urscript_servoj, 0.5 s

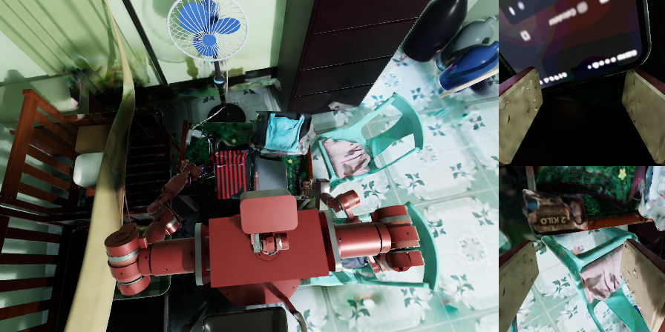R joints 88 -71 -104 -118 6 85 -64, 282 -317 212, 48 -4 -88, 87 -8 48, 51. L joints 48 89 -24 -27 -31 57 52, 474 386 21, 12 19 -97, -99 -1 -12, 48. Camera -35 42 1453, 36 -2 -93, -9 -100 -1
servoj([1.5428, -1.2430, -1.8179, -2.0587, 0.1080, 1.4801, -1.1186]) # right
rq_move(80) # right
servoj([0.8459, 1.5560, -0.4264, -0.4653, -0.5459, 0.9915, 0.9054]) # left
rq_move(89) # left

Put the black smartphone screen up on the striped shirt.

rq_move(82) # right
servoj([0.8416, 1.5675, -0.4440, -0.4469, -0.5562, 1.0092, 0.8456]) # left
rq_move(94) # left
